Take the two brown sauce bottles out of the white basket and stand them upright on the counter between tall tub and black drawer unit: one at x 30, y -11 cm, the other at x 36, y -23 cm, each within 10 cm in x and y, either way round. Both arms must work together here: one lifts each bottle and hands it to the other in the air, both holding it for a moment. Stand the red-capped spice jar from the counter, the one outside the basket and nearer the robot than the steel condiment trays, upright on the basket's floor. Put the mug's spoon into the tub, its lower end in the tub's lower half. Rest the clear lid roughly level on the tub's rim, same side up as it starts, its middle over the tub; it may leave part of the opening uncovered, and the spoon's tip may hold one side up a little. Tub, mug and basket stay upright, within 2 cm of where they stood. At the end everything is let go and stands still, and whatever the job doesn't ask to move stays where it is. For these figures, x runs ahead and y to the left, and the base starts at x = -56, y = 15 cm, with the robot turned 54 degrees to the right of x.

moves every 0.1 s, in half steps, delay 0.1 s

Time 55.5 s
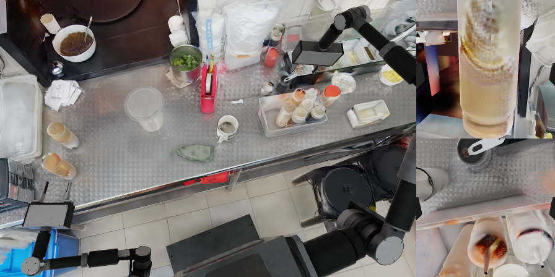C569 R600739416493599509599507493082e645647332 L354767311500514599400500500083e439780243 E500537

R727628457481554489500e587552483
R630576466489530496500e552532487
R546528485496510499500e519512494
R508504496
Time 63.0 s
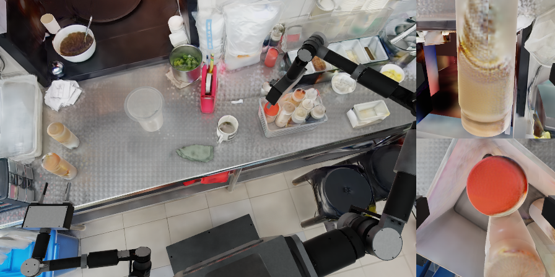C569 R568743389486599501570509571072e650668340 L354768310500514599400500500083e439780242 E500537

R504474501
hold
hold
hold
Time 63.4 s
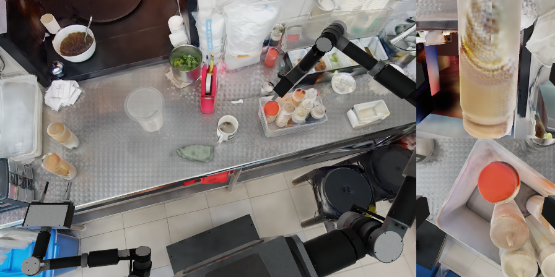C569 R569733388481598502571512570072e656665336 L354768311500514599400500500083e439780242 E500537

hold
hold
hold
hold
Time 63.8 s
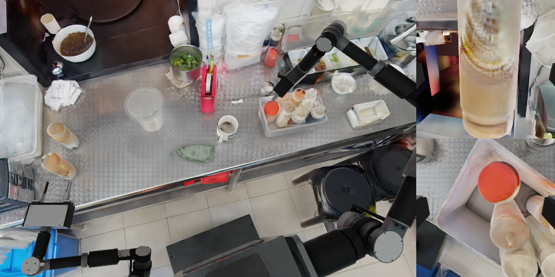C569 R569733388481598502571512570072e656665336 L354768311500514599400500500083e439780242 E500537

hold
hold
hold
hold
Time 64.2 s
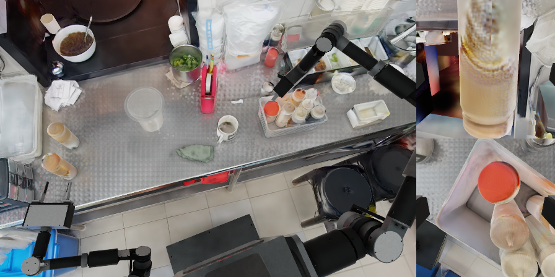C569 R569733388481598502571512570072e656665336 L354768311500514599400500500083e439780242 E500537

hold
hold
hold
hold
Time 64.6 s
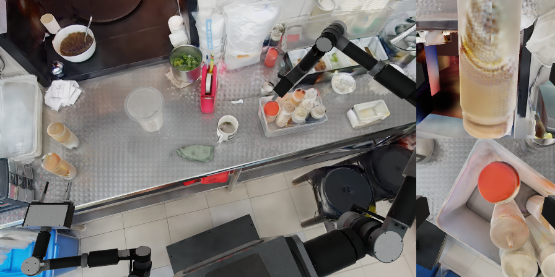C569 R569733388481598502571512570072e656665336 L354768311500514599400500500083e439780242 E500537

done
